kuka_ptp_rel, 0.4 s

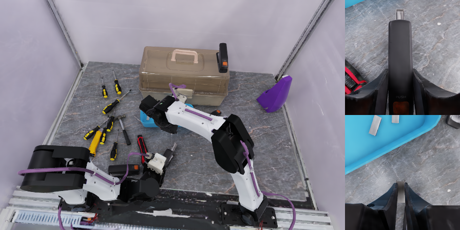R joints 52 123 102 -62 35 70, 315 -1 87, 51 -26 -82, -36 -93 7, 11. L joints -84 91 16 43 -54 -26, 158 33 48, 86 -40 -32, -43 -90 -1, 29. Camera -127 -19 854, 55 3 -83, 7 -100 1

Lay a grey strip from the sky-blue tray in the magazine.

R: PTP_REL {A1 1.62, A2 -3.61, A3 -7.34, A4 1.29, A5 -1.07, A6 4.41}
R: GRIP(0.0)
L: GRIP(0.0)
